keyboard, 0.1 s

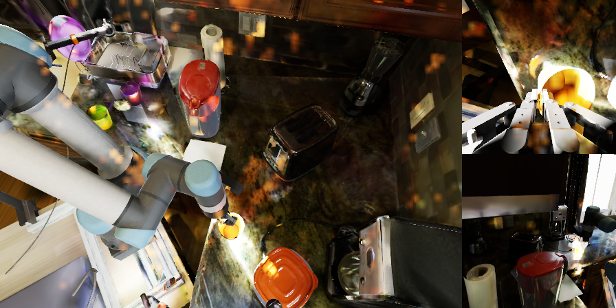R -31 838 226, 11 99 -7, 82 -13 -56, 6. Camera 962, 0 88 48, 100 0 0

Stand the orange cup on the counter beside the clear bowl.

> d6 f8 s7 e1 x6
